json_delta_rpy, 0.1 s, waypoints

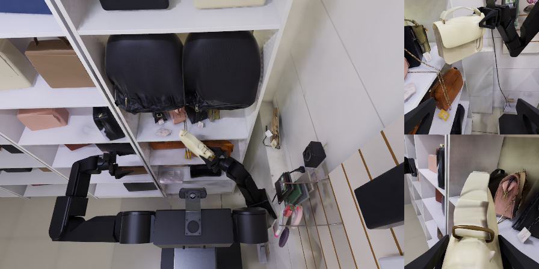R 341 -46 479, 61 79 -7, 79 -60 13, 52. L 309 300 459, 12 -98 -14, -99 -11 -10, 87. Camera -140 -46 1446, 51 1 -86, -2 -100 -2

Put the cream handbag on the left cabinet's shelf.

{"right": {"position": {"x": 4.3, "y": 21.6, "z": -8.1}, "rotation": {"roll": -0.4, "pitch": 1.5, "yaw": 5.1}, "grip": 0.12}, "left": {"position": {"x": 2.0, "y": 2.7, "z": 2.6}, "rotation": {"roll": 0.3, "pitch": 0.1, "yaw": 0.1}}}
